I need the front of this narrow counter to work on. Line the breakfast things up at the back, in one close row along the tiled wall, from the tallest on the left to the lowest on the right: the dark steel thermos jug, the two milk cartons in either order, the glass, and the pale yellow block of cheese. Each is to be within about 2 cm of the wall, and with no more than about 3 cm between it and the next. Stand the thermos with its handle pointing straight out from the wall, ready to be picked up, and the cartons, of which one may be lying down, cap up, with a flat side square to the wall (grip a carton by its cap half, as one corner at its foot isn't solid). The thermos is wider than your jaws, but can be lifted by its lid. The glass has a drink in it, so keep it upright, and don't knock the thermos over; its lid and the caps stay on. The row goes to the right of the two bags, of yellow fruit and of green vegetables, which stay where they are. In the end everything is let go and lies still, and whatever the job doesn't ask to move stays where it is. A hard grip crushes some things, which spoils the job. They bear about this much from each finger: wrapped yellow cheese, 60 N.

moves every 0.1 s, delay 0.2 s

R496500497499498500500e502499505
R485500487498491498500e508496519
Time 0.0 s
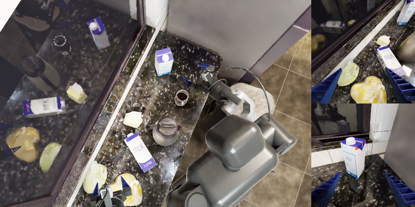C576 R541839380430523567569499572104e639835292 L448815241477559577597503526103e518774153

R473501474496483496500e513490536
R469504463495478492500e516483549
R476510456494476487500e517475557
R488515454493476484500e516468558
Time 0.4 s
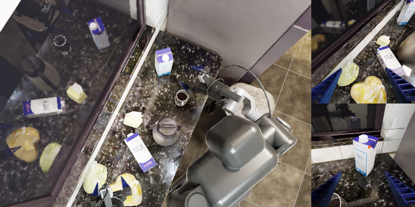C576 R532841370419532549552500586104e644830304 L448815241477559577597503526103e518774153

R502518458494478482500e513463553
R513518467495482482500e510463544
R517515477497487484500e506468533
R513509488499493490500e503479519
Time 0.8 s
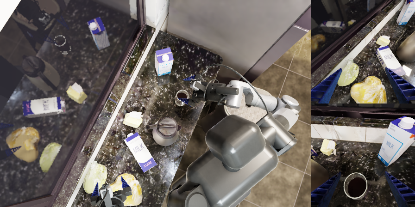C576 R531849352420557518522501597104e649818324 L448815241477559577597503526103e518774153

R505503495500497496500e501492507
R501500498
hold
hold
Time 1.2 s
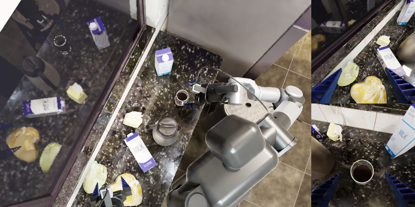C576 R535852349424564512516500599104e650812331 L448815241477559577597503526103e518774153

hold
R498506499500500500492
R496513500500500500492
R495519501499500500495
R495522501
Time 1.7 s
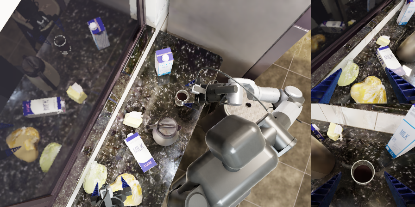C576 R534854349424564512516500599097e650813330 L448815241477559577597503526103e518774153

R496520502
R496518501
R497514501
R498510501
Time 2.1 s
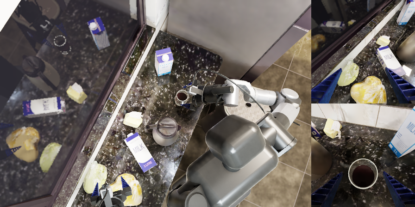C576 R532861349424564512516501599096e648816328 L448815241477559577597503526103e518774153

R499507501
R499506501
R499504501501500500460
R500502501501500500460
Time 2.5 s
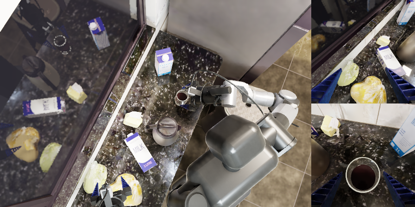C576 R531865349424564512516501599096e647818327 L448815241477559577597503526103e518774153

R500501500500500500460
R501502500500500500460
R501501500500500500460
R501501500500500500460
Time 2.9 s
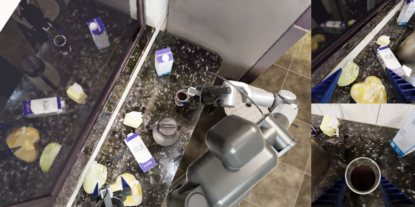C576 R531865349424564512516500599065e647818327 L448815241477559577597503526103e518774153

R500496500
R500490500
R500482500
R498476501
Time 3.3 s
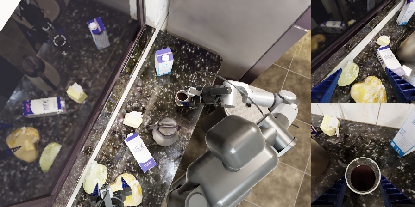C576 R531865349424564512516500599065e647818327 L448815241477559577597503526103e518774153

R497484501
R497492501
R498496501
R498496500
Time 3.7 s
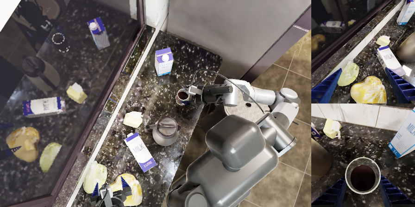C576 R532859349425564512516500599065e647816329 L448815241477559577597503526103e518774153

R498496500
R498496501
R498497501
R499498500
hold
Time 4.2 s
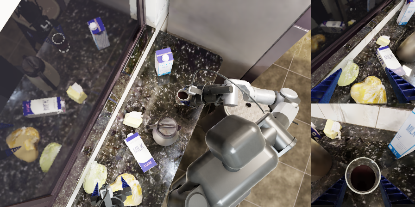C576 R531859349424564512516500599065e647816329 L448815241477559577597503526103e518774153

hold
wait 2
R496500503500502500490
R492500505500504500490
R486500508500506500490
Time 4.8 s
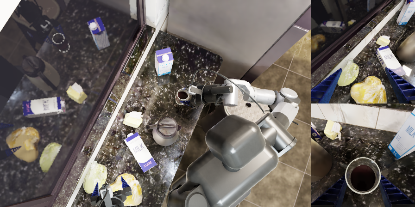C576 R531858350424564513517500599065e645817329 L448815241477559577597503526103e518774153

R483501511500507499490
R476501515500509500490
R471501518500512500490
R479501511499508500490
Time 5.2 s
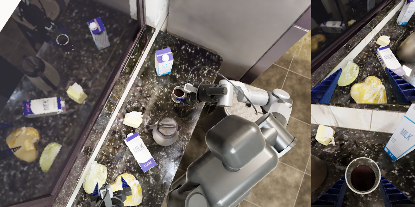C576 R525858354426564520526500596065e639821329 L448815241477559577597503526103e518774153

R478500511500508500490
R474502518500512499490
R472499514500510500490
R473500516500511499490
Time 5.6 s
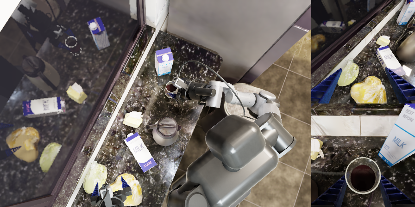C576 R515858360430564532541501591065e624827329 L448815241477559577597503526103e518774153

R471502518500512499490
R474501514500510500490
R476501515500510499490
R473501518500512499490
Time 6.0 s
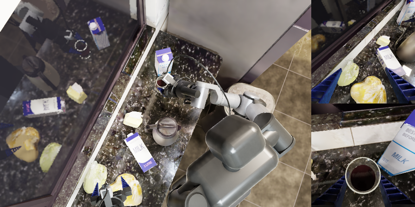C576 R503858368436564543556501583065e607829329 L448815241477559577597503526103e518774153

R479500512500508500490
R480502511500508499490
R476501517501511499490e466482507
R473499516501511500490e465477510
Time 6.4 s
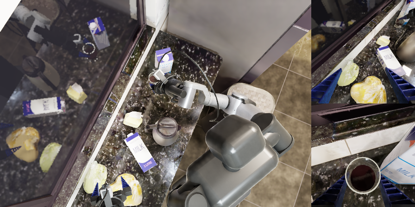C576 R494858374443564552568501573065e593827328 L448815241477559577597503526103e518774153

R478500517502509499490
R487501508501505498490
R489503506500504499490
R488505509500505499490e484483506
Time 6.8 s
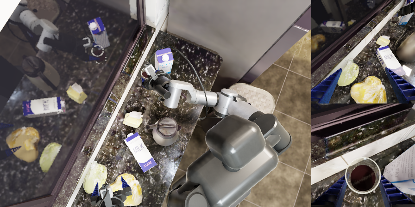C576 R483858380451564560578501562065e579819329 L448815241477559577597503526103e518774153

R490503507500503499490e487482509
R495504506
R497508503
R498509501
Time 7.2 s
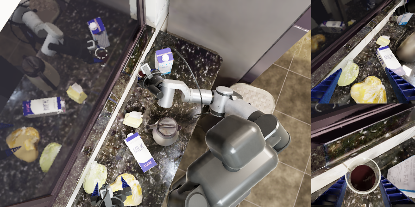C576 R480860382454564561581501559065e574814330 L448815241477559577597503526103e518774153

R498504502e499493506
R499504502e499491508
R500504503
R501507501
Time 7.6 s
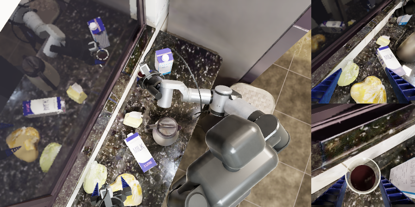C576 R478863383454564562581501559065e573813331 L448815241477559577597503526103e518774153

R500507501
R500505501
R501502501e500496504
R502501500e500496504
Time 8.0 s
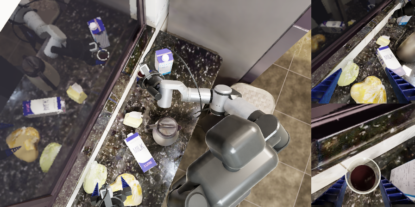C576 R478865383454564562581501559065e573812331 L448815241477559577597503526103e518774153

R502501500
hold
hold
hold
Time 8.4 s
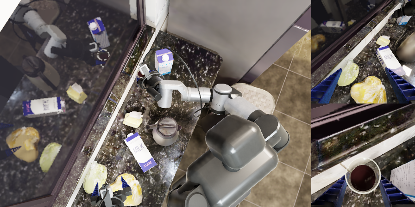C576 R478865383454564562581501559065e573811332 L448815241477559577597503526103e518774153

hold
R501501500501501500517
R501501500500501500517
R500501500500500500514
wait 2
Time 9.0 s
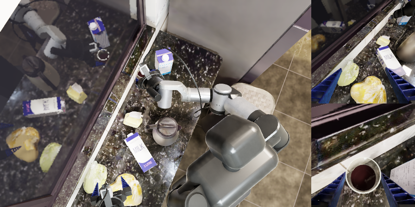C576 R478865383455564562581500558080e573811332 L448815241477559577597503526103e518774153

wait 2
R501493499
R502487497
R502471494499501500500
R503458493498502499500
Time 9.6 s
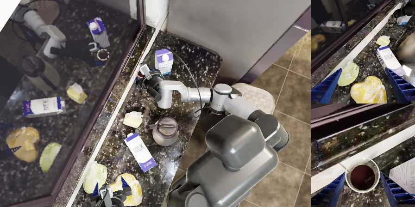C576 R479864383455564563581500558081e573811333 L448815241477559577597503526103e518774153

R500446495497504499500e490472513
R500443496495507498500e482463511
R502441501496507498515
R505445503495508498515
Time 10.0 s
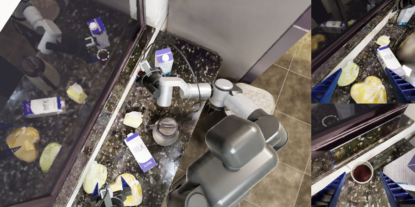C576 R481844380462569562586500552081e570802336 L448815241477559577597503526103e518774153

R515459509495507497515
R523470512495506498508
R529485516495506498500e514485517
R528493514496505499500e517489517
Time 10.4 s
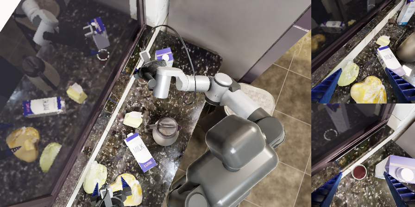C576 R486828383471574561590500544101e566791339 L448815241477559577597503526103e518774153

R528498514497505498500
R523501511497504499500
R513501506
R512502505498502499500
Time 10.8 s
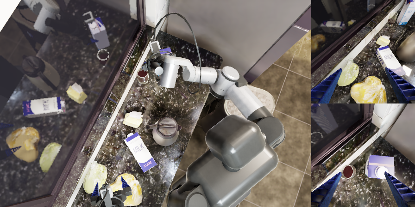C576 R499825390478578558594500535102e573787345 L448815241477559577597503526103e518774153

R513502505498502499500e511494508
R512502506e512492509
R508500505499501500500
R507501502
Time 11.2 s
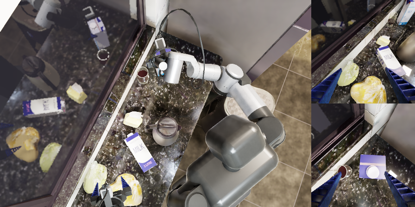C576 R504826392480580557595500533102e576787348 L448815241477559577597503526103e518774153

R507501503499501500500
R505502501
R504501501499501500500e505492505
R505502502e506490506
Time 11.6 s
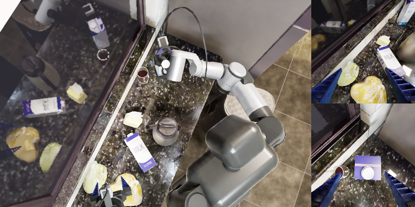C576 R507826393481581556595500532102e579786349 L448815241477559577597503526103e518774153

R506500504500501499500
R505502502
R503501501
hold
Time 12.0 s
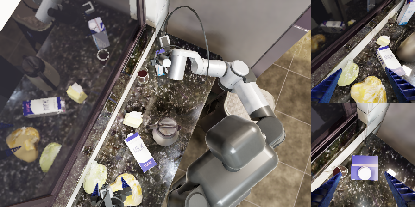C576 R509827395482581555595500530102e581784351 L448815241477559577597503526103e518774153

hold
hold
R500507500
R500514502499501500500
R500523504
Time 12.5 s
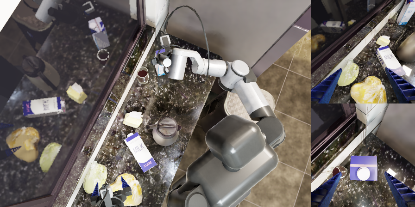C576 R509828395482582555595500530102e581785351 L448815241477559577597503526103e518774153

R500529504500502500500
R500529504
R500525504e501504499
R500520504e501502500
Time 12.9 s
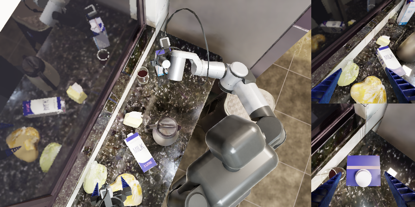C576 R509837396483582555596501528102e582788350 L448815241477559577597503526103e518774153

R501517505
R500513503
R500510501
R500507502
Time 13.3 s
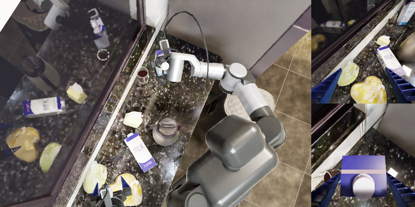C576 R509846398483582555596501528102e582790350 L448815241477559577597503526103e518774153

R500507502
R500504501500500499460
R500501500500500499460
R500500500501500500460
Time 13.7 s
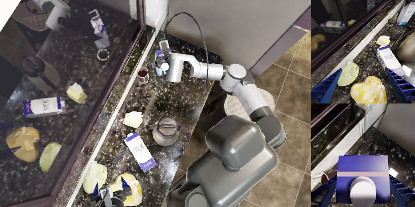C576 R509848398484582555596501528095e582791349 L448815241477559577597503526103e518774153

R500499500501500500460
R499499500500500500460
R499499500500500500460
R500494500
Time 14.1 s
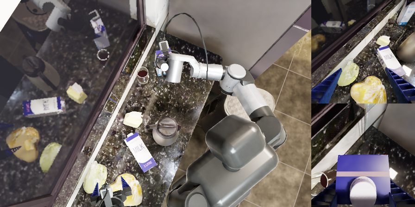C576 R509849398484582555596500527076e581791349 L448815241477559577597503526103e518774153

R500488500
R499481501
R496474503
R495480503
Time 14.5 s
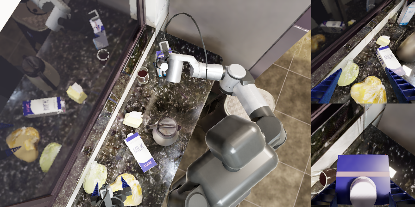C576 R510847397486583554596499527076e581790349 L448815241477559577597503526103e518774153

R496489502
R498494502
R498494503
R498494503
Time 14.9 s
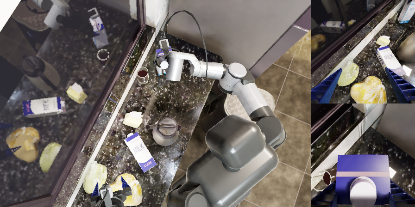C576 R509843398485582555596499527075e581789350 L448815241477559577597503526103e518774153

R497494502
R497495502
R498496501
R499498501
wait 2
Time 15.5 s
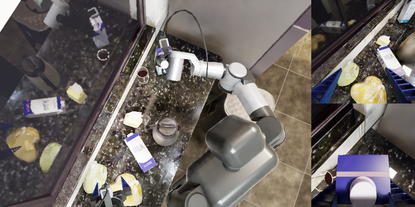C576 R509842398484582555596500527075e581788350 L448815241477559577597503526103e518774153

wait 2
R499500495500498500490
R498500489500496500490
R497501477500491500490
R496502467500487500490
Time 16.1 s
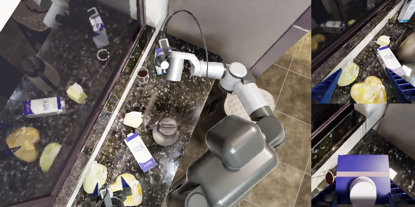C576 R508841396482582555595500530075e582789350 L448815241477559577597503526103e518774153

R497503476499492500490
R497503476499492499490
R497502470500489499490
R495503465499487500490e509499504
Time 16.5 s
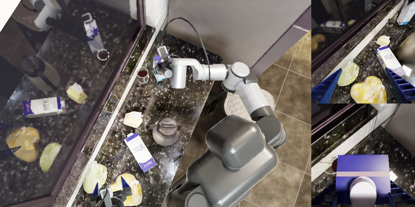C576 R507841386475581553591500542075e585790351 L448815241477559577597503526103e518774153

R494503465499487500490e507497503
R492501466500487500490
R490501466500487500490
R486502468500487499490
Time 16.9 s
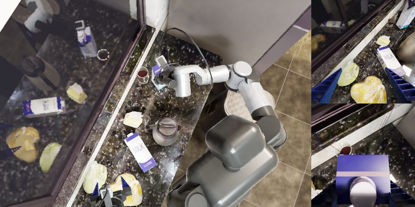C576 R504841374467582547582500557075e587790352 L448815241477559577597503526103e518774153

R482503468499486499490
R483501473499489500490
R478501483499489500490
R470502489500487500490
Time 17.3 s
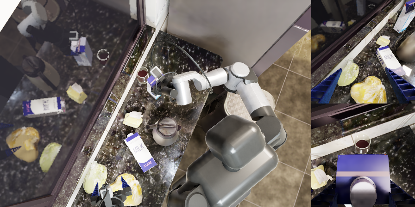C576 R497841360458582540569500572075e584791351 L448815241477559577597503526103e518774153

R477501493499492501490
R479502498499492500490
R473504501500489499490
R469502503499490500490
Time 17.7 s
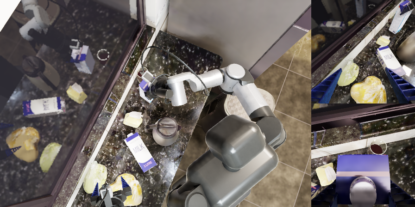C576 R487842358453582533556500583075e579790348 L448815241477559577597503526103e518774153

R474504505499491500490
R487503506499496500490
R489504505499497500490
R486505503499495500490
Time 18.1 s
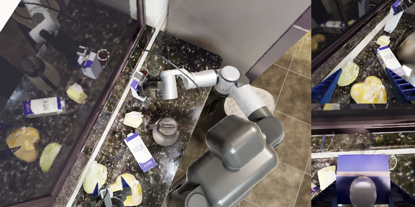C576 R477843359449582527545499589075e574788346 L448815241477559577597503526103e518774153

R488503502499497501490
R491504502
R492506501
R493506500
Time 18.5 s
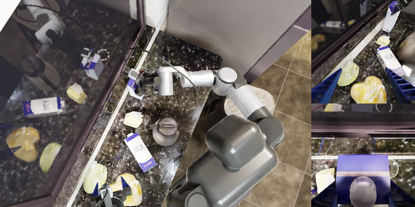C576 R472844362448582524541499591075e571788344 L448815241477559577597503526103e518774153

R495504499
R497504499
R497506498
R498507498
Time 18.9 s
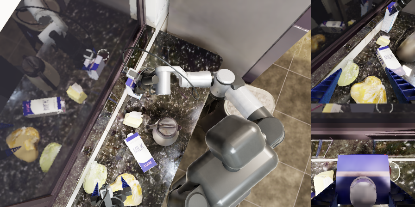C576 R470846363447582524541500591075e569788342 L448815241477559577597503526103e518774153

R499508499
R499506499
R500504498
R499502498
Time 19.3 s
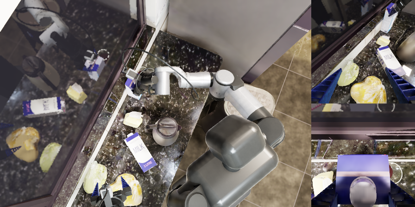C576 R469848363447582524541500591075e568789342 L448815241477559577597503526103e518774153

R499502498
R499502498
R499502497
R500502498
R500501498
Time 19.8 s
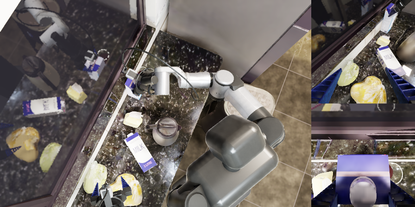C576 R469848363447582524541500591075e568789341 L448815241477559577597503526103e518774153

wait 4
R500501500500500500517
R501501500500500500517
R501501500500500499513
R503502502
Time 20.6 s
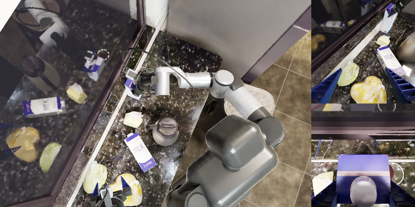C576 R468848362446581523540501591089e568789341 L448815241477559577597503526103e518774153

R502502501
R501502500
R501502500
R502495499
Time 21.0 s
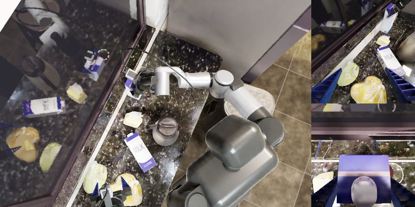C576 R469848362447581524541500591091e568789341 L448815241477559577597503526103e518774153

R503488499
R504472498
R506461496
R508452492
